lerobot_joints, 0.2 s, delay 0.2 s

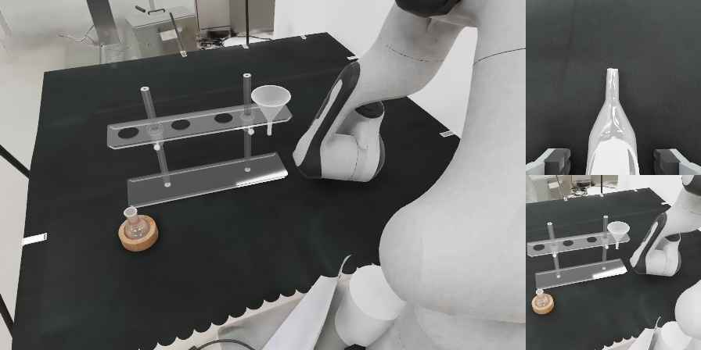R joints -26 42 12 -137 2 202 27, 523 -119 17, 43 -2 -90, -4 -100 0, 61. Camera -79 302 657, 66 -26 -71, -34 -94 3
{"j1.pos": -25.8, "j2.pos": 41.6, "j3.pos": 11.6, "j4.pos": -136.6, "j5.pos": 1.8, "j6.pos": 202.5, "j7.pos": 26.8, "grip.pos": 78}

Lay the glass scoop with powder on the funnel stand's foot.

{"j1.pos": -26.6, "j2.pos": 41.9, "j3.pos": 12.1, "j4.pos": -136.4, "j5.pos": 1.0, "j6.pos": 202.6, "j7.pos": 26.9, "grip.pos": 78}
